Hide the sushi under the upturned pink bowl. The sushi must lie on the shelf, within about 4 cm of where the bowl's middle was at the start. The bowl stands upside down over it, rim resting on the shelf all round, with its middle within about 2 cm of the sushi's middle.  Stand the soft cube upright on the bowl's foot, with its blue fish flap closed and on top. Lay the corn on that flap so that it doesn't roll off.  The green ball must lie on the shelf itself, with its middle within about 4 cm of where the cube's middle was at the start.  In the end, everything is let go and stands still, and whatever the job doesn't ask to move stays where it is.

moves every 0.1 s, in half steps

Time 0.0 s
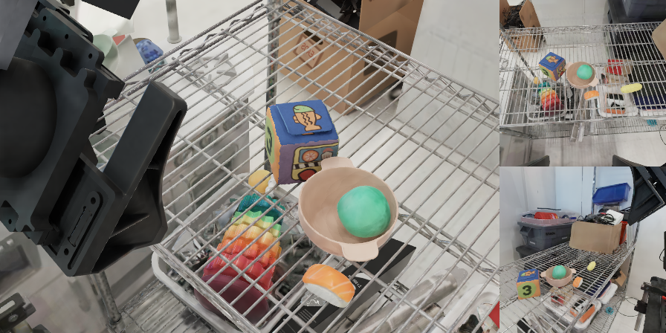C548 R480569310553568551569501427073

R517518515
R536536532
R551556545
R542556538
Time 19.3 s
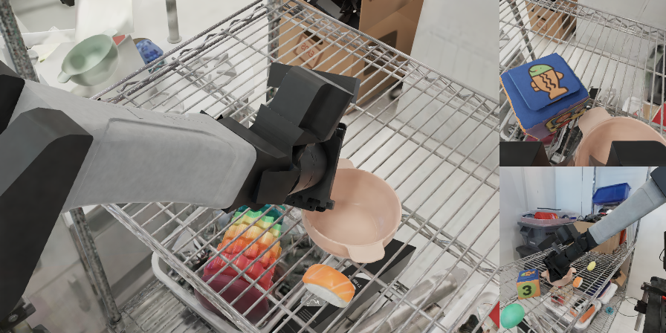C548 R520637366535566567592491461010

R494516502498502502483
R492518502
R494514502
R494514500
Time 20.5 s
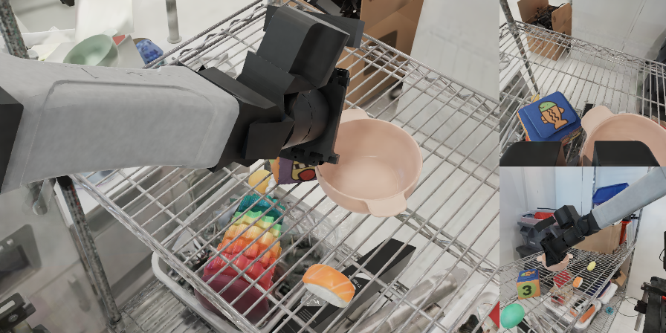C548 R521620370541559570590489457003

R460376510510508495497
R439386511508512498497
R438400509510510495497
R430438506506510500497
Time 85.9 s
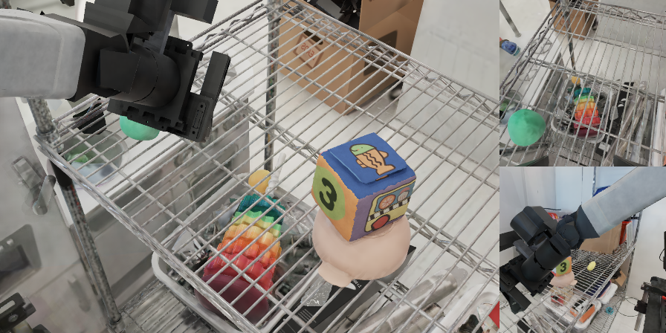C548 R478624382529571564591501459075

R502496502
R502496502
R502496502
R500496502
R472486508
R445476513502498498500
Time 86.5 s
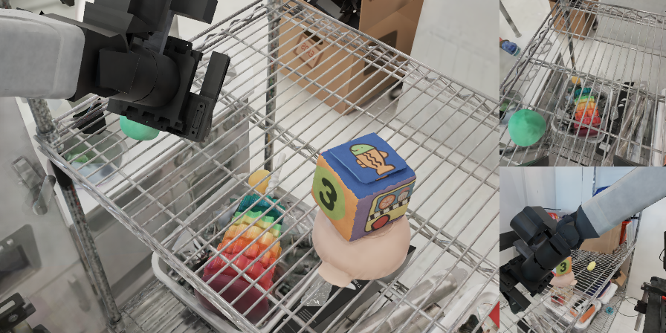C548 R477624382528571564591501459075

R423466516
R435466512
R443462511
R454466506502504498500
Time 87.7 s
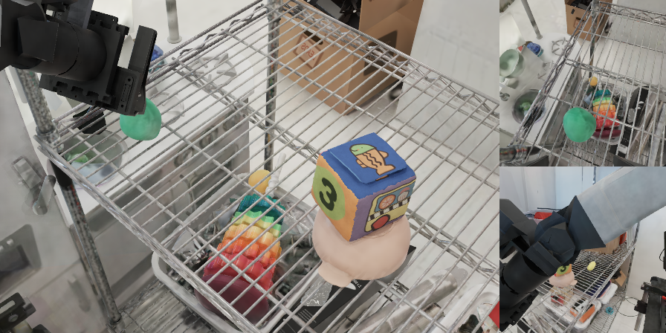C548 R457621390526570566592502462075

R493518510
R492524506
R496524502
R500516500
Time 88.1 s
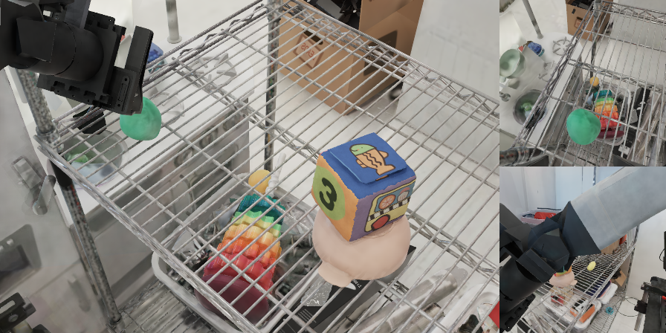C548 R456622392526570566592502462075

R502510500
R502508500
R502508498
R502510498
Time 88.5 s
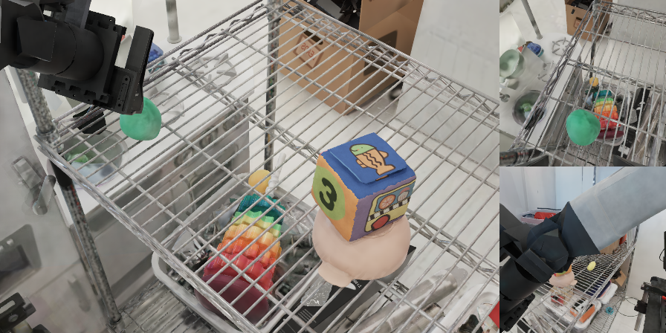C548 R456622392527570566592502461075

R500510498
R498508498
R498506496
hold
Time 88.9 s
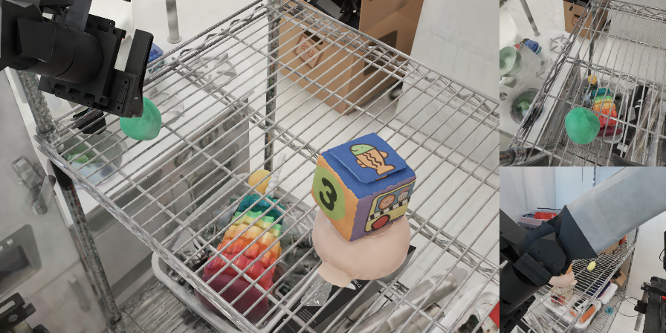C548 R456623391527571565592501461075

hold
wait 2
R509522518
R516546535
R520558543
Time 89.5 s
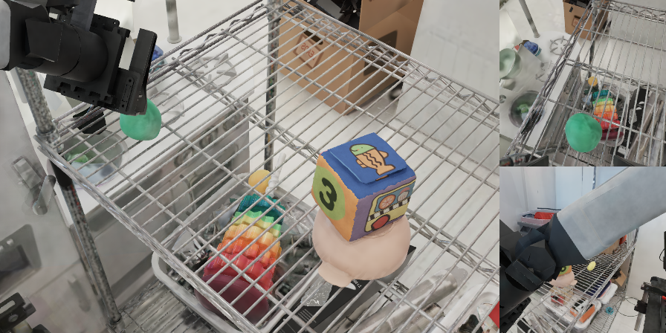C548 R457627395528571565592500461075

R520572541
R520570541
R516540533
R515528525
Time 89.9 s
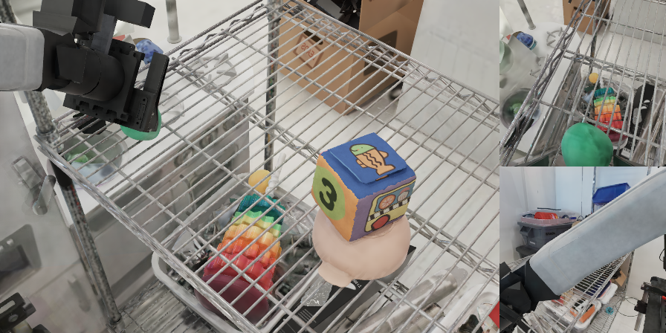C548 R458639400527573563592500461075

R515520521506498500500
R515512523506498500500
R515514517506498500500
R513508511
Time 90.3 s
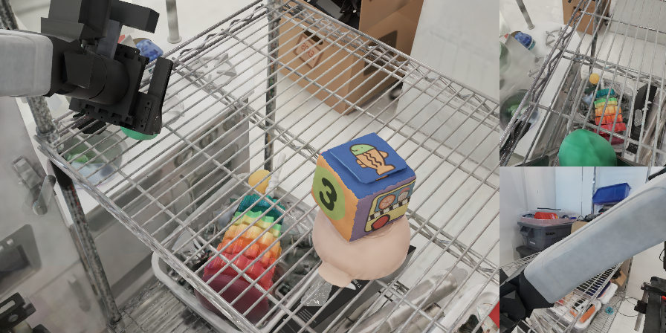C548 R459642402527573563592500460075

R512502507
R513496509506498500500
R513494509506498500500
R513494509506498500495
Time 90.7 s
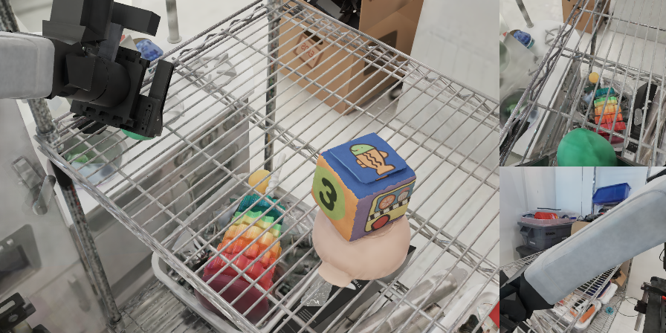C548 R459643402527573563592500460073

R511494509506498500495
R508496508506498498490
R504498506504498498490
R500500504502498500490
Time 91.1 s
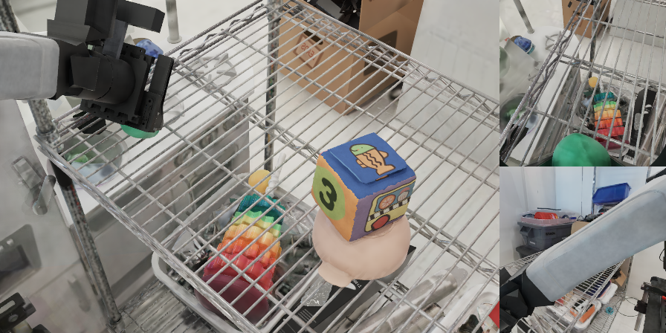C548 R461641403528571565592501460059

R498504500500498500490
R498506498498498500495
R498504496498500500490
R500502498498500500490
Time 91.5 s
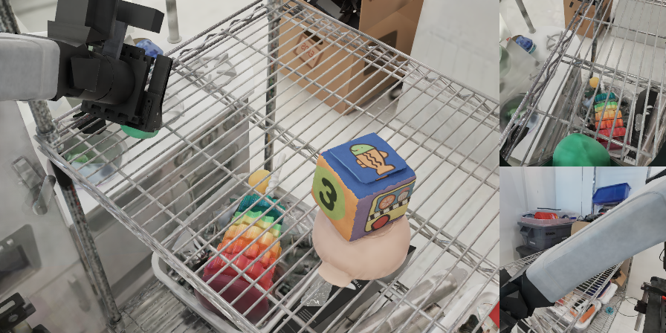C548 R461642403527571566592501461056

R500502498498500500495
R500502498498500500490
R500500498498500500495
R500500498498500500495
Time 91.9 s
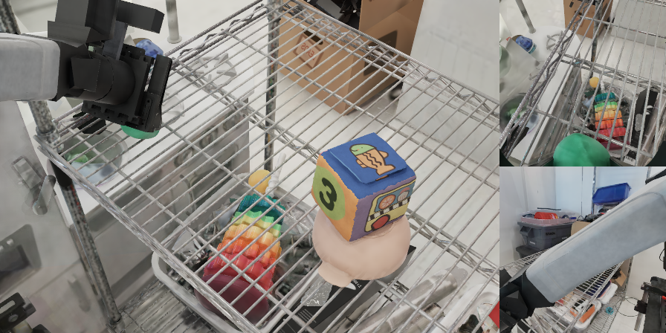C548 R461642403527571566592501461054

R502452508508500498495
R505406516516500495505
R517376519522502495500
R529346522528504492500
R527360519526504493500
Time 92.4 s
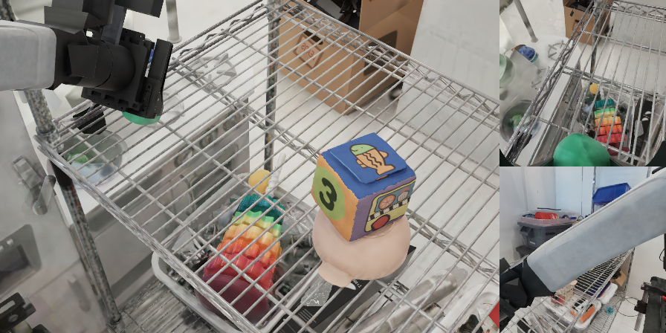C548 R462634405528567569592501461054

R550388507524508493500
R570424494520512491500
R557452489514510493500
R567466482512512493500
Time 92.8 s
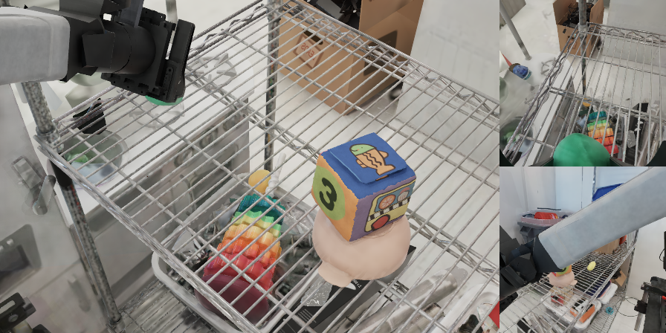C548 R470627405533562572590502457054

R571462484514514493500
R577460488516514491500
R587462485516516491500
R591468483515516489500
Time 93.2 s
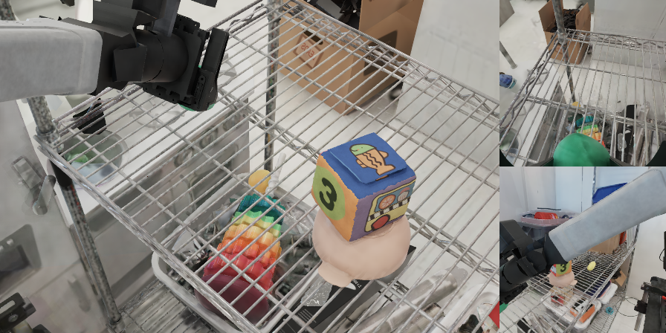C548 R484627402540558571587502450054

R589476481516516491500
R589486481514516491500
R587496479512516491500
R585506479510516491500
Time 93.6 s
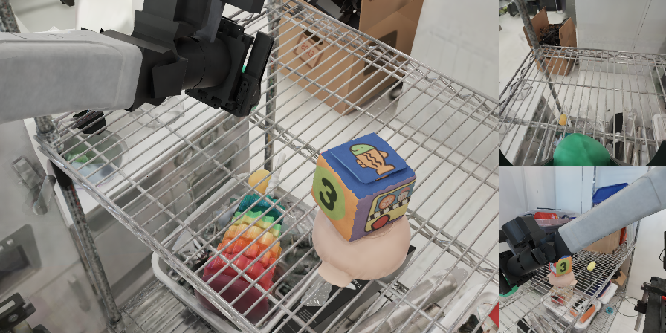C548 R498625398547553571582502443054

R583518479508516494500
R585520481508516494500
R571510488508514494500
R557512489506512494500
